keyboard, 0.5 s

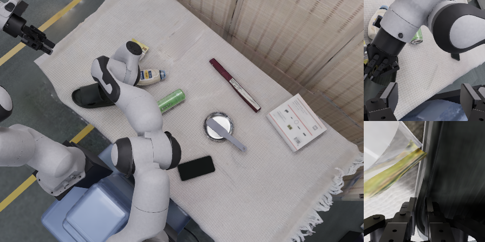R -372 1417 536, -57 81 -13, 15 -5 -99, 9. L -489 1107 557, 73 58 -35, 20 -68 -71, 61. Camera 1460, 0 97 24, 100 0 0

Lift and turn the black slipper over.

R> d13 r67 s29 k1 e4 l1 x8
